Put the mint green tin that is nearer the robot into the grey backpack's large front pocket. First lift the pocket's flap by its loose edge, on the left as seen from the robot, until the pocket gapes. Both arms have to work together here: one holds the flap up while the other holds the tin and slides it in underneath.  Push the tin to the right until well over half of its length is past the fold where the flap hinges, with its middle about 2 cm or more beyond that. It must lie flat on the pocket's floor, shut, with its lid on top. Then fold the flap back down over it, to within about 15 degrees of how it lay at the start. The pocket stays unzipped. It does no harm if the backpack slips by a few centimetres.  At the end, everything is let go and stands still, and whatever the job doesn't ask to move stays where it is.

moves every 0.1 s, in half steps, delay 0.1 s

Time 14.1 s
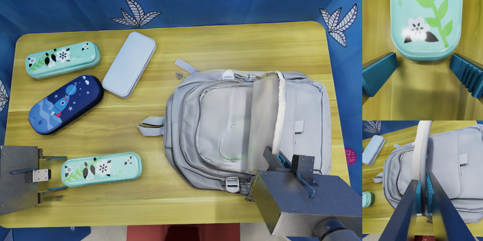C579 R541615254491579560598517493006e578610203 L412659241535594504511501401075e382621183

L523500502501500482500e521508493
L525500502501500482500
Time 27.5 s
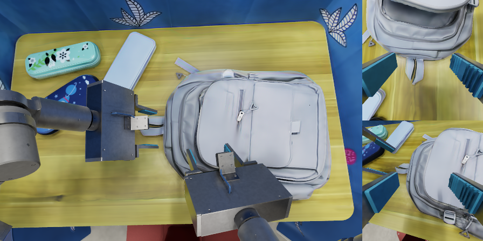C579 R510619255477579557597517515074e573602210 L479634268548587503505500400076e398591227

hold
hold
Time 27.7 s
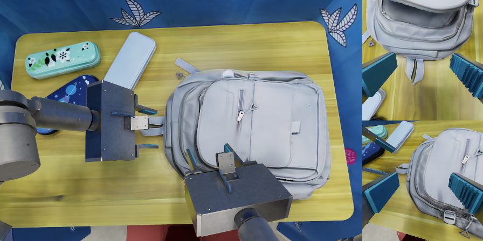C579 R509619255477579557597517515074e573602210 L479634268548587503505500400076e398591227

hold
hold
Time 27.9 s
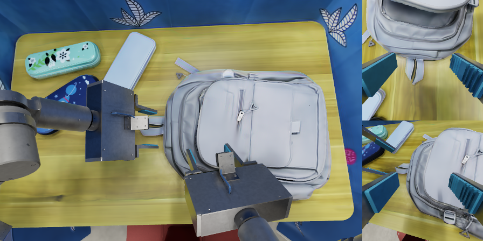C579 R509619255477579557597517515074e573602210 L479634268548587503505500400076e398591227

done
